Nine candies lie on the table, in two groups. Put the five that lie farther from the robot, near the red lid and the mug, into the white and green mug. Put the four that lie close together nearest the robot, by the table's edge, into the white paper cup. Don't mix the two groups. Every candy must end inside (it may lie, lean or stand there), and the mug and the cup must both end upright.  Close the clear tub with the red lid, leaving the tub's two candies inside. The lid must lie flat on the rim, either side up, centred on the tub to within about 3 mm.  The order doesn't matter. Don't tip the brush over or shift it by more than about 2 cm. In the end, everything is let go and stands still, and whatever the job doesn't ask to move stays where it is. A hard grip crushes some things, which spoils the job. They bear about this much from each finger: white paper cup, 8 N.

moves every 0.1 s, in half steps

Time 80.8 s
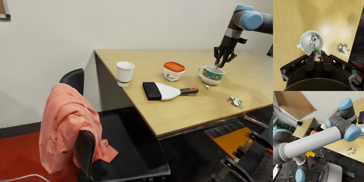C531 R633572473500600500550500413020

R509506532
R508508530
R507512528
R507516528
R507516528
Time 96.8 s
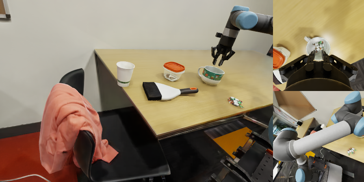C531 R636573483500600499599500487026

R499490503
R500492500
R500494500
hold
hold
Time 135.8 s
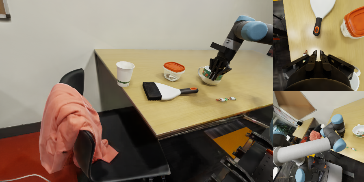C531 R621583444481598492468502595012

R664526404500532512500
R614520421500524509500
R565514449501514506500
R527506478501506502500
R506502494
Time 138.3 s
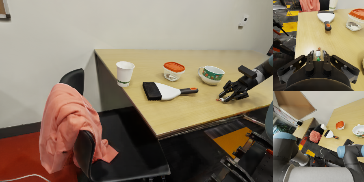C531 R632600430431571485478499597033

R499506498
R499506498
R499504498500500500467
R500502500500500500467
R500500500500500500470
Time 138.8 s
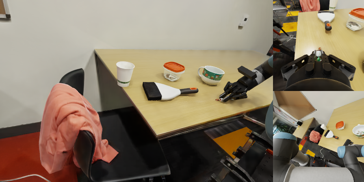C531 R632601430431571484478500598018

R500500500500500500482
R500498500500500500482
R500498500500500500482
R500492500
R500486500
R500474500501500497490
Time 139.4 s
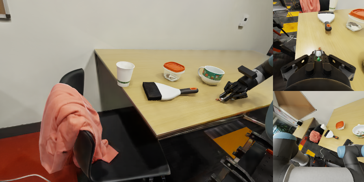C531 R632600430431570484478500598018

R501468502501500495490
R501464502502500492490
R500464500502500492490
R500464500504500479490
R500466500508500466490
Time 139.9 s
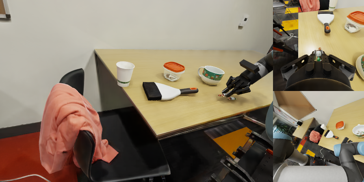C531 R632593430438577486478500598018

R500466500509500456490
R502466499509500456490
R500476500506500474490
R498488501503500489490
R497496499
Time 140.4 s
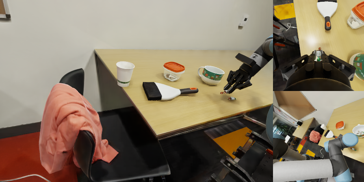C531 R633588430457590490478500598018

hold
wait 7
R492500507501496497490
R471496521501490495490
R438488545501482490490
R399482565502472487490
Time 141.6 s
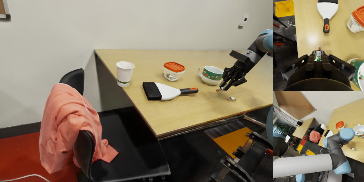C531 R625586435461591488471500596018

R360476578503464482490
R320472580506458478490
R285464574508454477490
R252458561510452478490
R227454538514452480490
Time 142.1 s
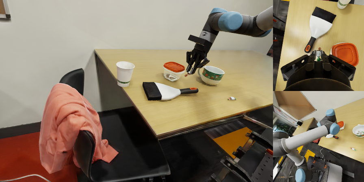C531 R586578450480597484443502582018

R213454509517452481490
R212452480518454483490
R226452456519458485490
R251456439519464489490
R291464433516470491490
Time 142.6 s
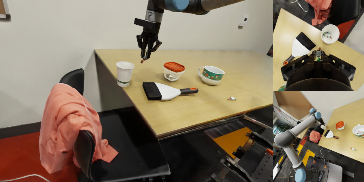C531 R518565443498600496417500556018

R342474441510476494490
R404486460507486496490
R458498483502494499490
R491506496
R499508503
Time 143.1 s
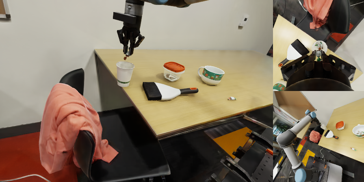C531 R501562436500600500413500549018

R499508503
R499506503
R499506503
R499504503
hold
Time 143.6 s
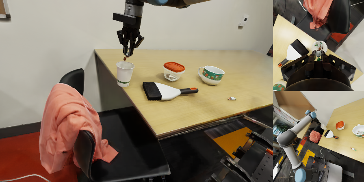C531 R501562436500600500413500549018

hold
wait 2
R500512500
R500524500
R500534500
R500534500
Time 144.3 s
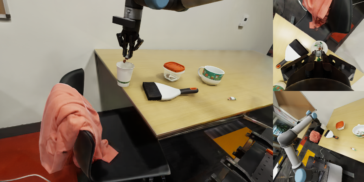C531 R501566437500600500413500549018

R502534499
R501534497
R501536497
R501538497
R501538497
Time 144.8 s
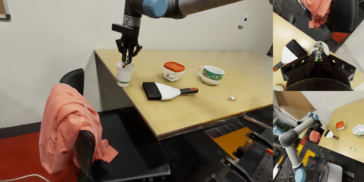C531 R501573437500600500413500549018

R501536497
R501536497
R502536496
R502536496
R502534496
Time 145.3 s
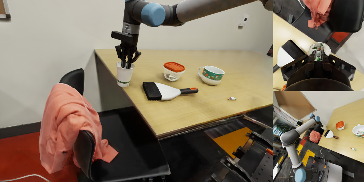C531 R501580437500600500413500549018

R501526497
R501518497
R501510497
R501506497
R501504497500500500514
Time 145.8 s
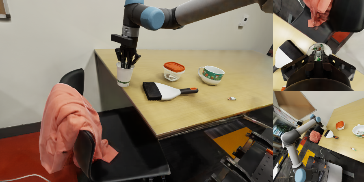C531 R501583437500600500413500549018

R502504496500500500509
R501502497500500500509
hold
R500484500
R500472500500504500500
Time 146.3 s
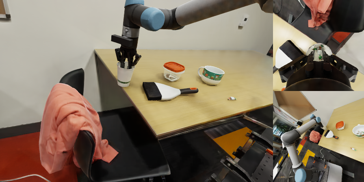C531 R501584436500600499413500549027

R498462501
R498460501503506501500
R497458502503508501500
R498456501503512501500
R498458501500514500500
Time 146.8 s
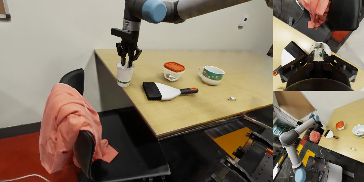C531 R501576436500600499416501555027

R498456501501512502500
R498464504501510502500
R498468504503506501500
R498480504
R499484503
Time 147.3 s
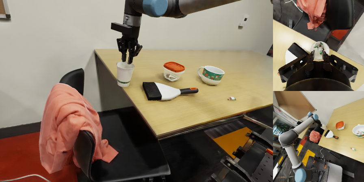C531 R501572436501600499420501559027

R499488503
R499488503
R499488503
R498488501
R498492501
R498496501
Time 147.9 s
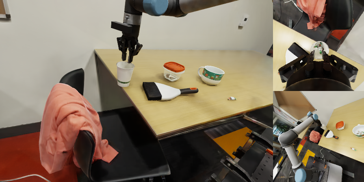C531 R501571436500600500420500559027

hold
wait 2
R515500510500502500500
R557504535500508500500
R619508568500516500500
R687516594500524500500
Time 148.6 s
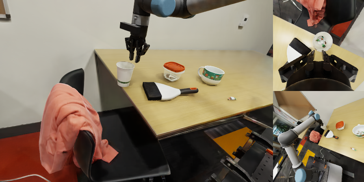C531 R514571444500600500424500564027

R744520605500528500500
R791526599500534500500
R698518557500522500500
R716520540500526500500
R757524524498530501500
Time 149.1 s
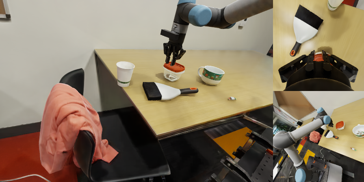C531 R567576461500600500439500579027

R727520518498526501500
R723520495498526501500
R742522472500530500500
R713522470500528500500
R690518454500524500500
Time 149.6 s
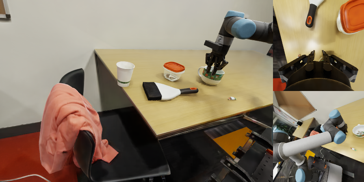C531 R619580459500600500458500591027

R692522437500526500500
R738524408500534500500
R686522410500528500500
R634516424498520501500
R580512450498512501500
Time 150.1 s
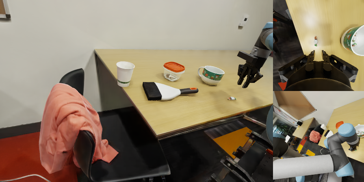C531 R660584442500600500477500597027

R535506476498506501500
R508504491
R500504496
R501504497
R501504497
R501504497
R499504498
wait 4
R488506495497500515500
R478512494494500533500
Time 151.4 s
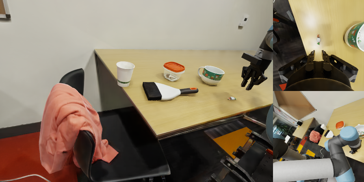C531 R661585440495600499479500598027

R471514494491500544500
R473516497491500544500
R473516497491502544500
R476518498491502544500
R478518498491500544500
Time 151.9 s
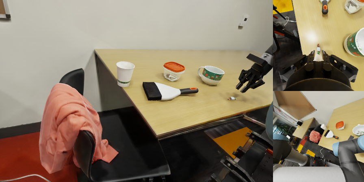C531 R655588438463593492480500598027

R479520500491500544500
R484520500491500544500
R486522499491502544500
R491526500494500533500
R494530501495500524500
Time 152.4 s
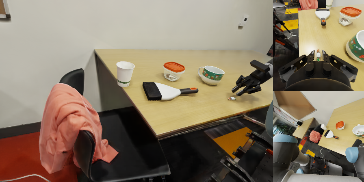C531 R651594438433573486480500598027

R498520501499500510500
R501520502
R502524503
R501530502
R501522502
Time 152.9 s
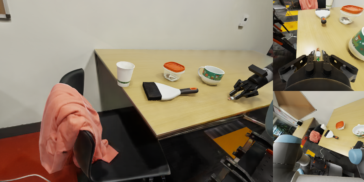C531 R650600438431571486480500598027

R500514500
R500508500
R501504502
R501500502
hold
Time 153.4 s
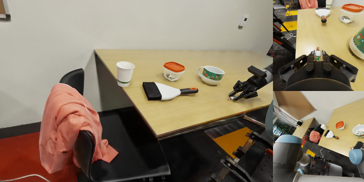C531 R650601438431571486480500598027

R500500500500500500473
R500500500500500500473
R500498500500500500476
R500498500500500500483
R500498500500500500483
R501498502500500500483
R501492502
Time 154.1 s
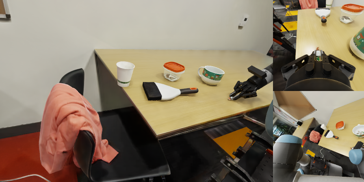C531 R650601438431571486480500598017

R501486502
R500476500501500497490
R501468502501500495490
R503462501502500492490
R501464502502500492490
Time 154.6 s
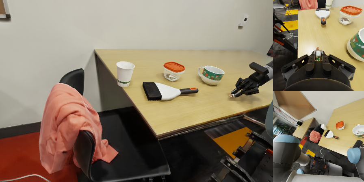C531 R651596438433573486480500598017

R500466500504500479490
R500466500506500467490
R502466499509498456490
R503466501509498456490
R501466502509500456490
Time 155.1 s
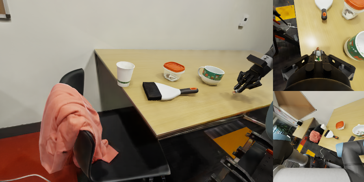C531 R652589438456589491480500598017

R500466500509500456490
R499478498506500471490
R499488498502498487490
hold
hold
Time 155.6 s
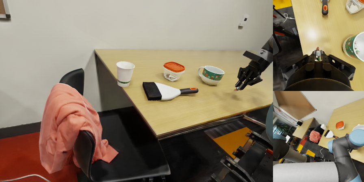C531 R652585438470595493479501598017

hold
hold
R491498508502498499490
R463494524502490496490
R419486548501480495490
R372480571501470490490
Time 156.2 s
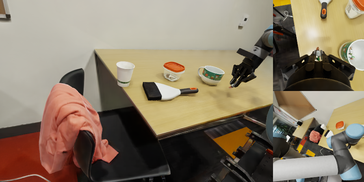C531 R642583443473596492472500596017

R324476582503460489490
R280472582505454485490
R239468571505448485490
R206464550507446484490
R304478524506464490490
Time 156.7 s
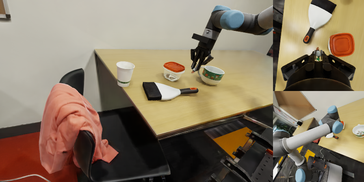C531 R589576459488599489438501579017

R292476503507464492490
R259474481508460491490
R287476481508466493490
R296478462508468493490
R284476441509466495490
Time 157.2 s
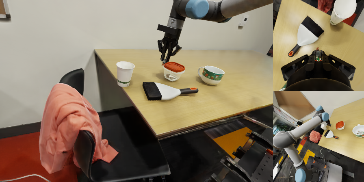C531 R550571456495600493423500563017

R224466411512456493490
R271472405510464494490
R329480418509472495490
R395490445505482497490
R456500475502492499490
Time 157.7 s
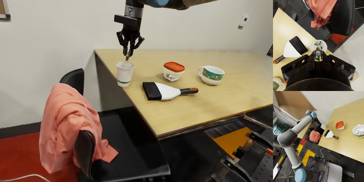C531 R501564438500600500408500540017

R490504494
R500504500
R501504502
R501504502
R501504502
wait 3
R500514500
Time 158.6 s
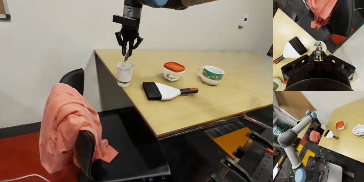C531 R500564437500600500408500539017

R500526500
R500534500
R502534499
R502534499
R502536499
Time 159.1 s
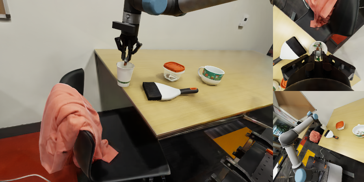C531 R500571437500600500408500539017

R502536499
R501536497
R501536497
R501538497
R502538496
